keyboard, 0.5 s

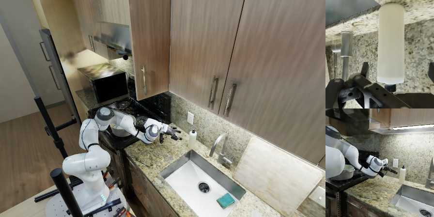R 165 969 1060, 89 45 -1, 0 2 100, 86. Camera 1108, 0 54 84, 100 0 0

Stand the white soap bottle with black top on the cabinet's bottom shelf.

> d8 f3 w9 q1 x1
